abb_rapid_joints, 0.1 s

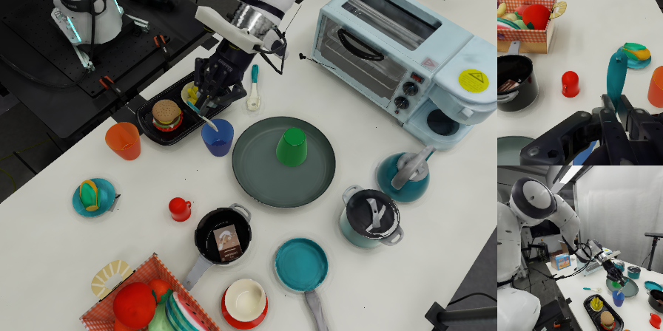R joints 40 17 -30 -123 -50 114 -46, 528 -84 200, -2 -82 -58, -100 2 0, 12. Camera 910 -370 857, -30 34 -89, 75 66 0
MoveAbsJ [40.4,17.2,-30.2,-123.4,-50.1,114.1,-46.1], vmax, fine, tool0;
g_MoveTo 12.4;

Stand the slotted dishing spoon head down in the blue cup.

MoveAbsJ [40.7,18.8,-29.7,-121.9,-49.6,113.7,-46.1], vmax, fine, tool0;
g_MoveTo 0.0;
